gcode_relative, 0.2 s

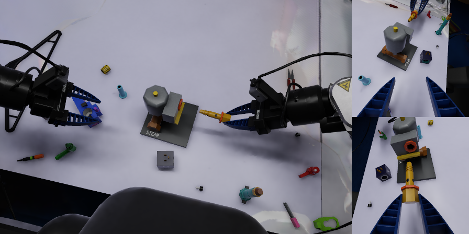R 404 -114 131, -9 79 -60, 96 -9 -26, 29. L 323 247 192, 14 -80 -58, -92 -32 23, 59. Camera 127 -17 776, 36 8 -93, 22 -98 0

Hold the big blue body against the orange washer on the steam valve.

T1 G91 G1 X3.9 Y-3.2 Z-0.7 A-0.5 B0.4 C-0.2 S0.0
T2 G91 G1 X3.7 Y11.8 Z-7.1 A5.0 B-2.8 C-5.9 S60.0
